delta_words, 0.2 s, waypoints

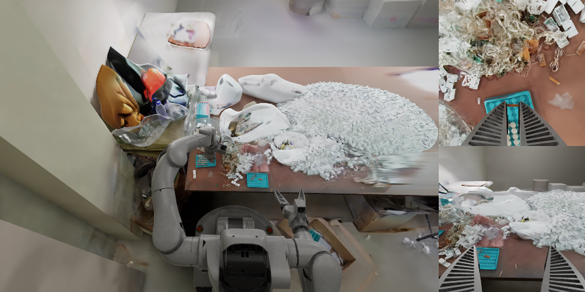R 319 1097 473, 2 39 92, 100 1 -2, 119. L -79 1262 761, 1 99 12, -21 12 -97, 19. Camera 1296, -2 82 57, 100 3 0

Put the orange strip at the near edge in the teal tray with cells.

R open 1 L right 2 down 5 away 1 tipaway 0 close 2
